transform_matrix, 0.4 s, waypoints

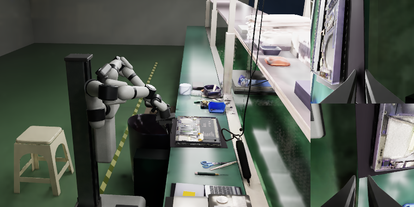R 406 -110 68, 22 0 -97, 97 4 22, 16. L 399 214 5, 66 -60 -46, -59 -3 -81, 11. Base. Camera 477 -1761 832, -8 94 -34, 100 9 0
right matrix: -0.039 0.974 0.223 0.406 0.999 0.040 0.002 -0.110 -0.007 0.223 -0.975 0.068; gripper: 0.016
left matrix: -0.467 -0.590 0.658 0.399 -0.801 -0.033 -0.597 0.214 0.374 -0.806 -0.458 0.005; gripper: 0.011
base: 0.000 0.000 0.000

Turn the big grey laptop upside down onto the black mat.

right matrix: -0.042 0.974 0.222 0.405 0.999 0.042 0.004 -0.110 -0.006 0.222 -0.975 0.067; gripper: 0.017
left matrix: -0.470 -0.568 0.675 0.416 -0.804 -0.040 -0.593 0.217 0.364 -0.822 -0.438 0.009; gripper: 0.000
base: 0.000 0.000 -0.001
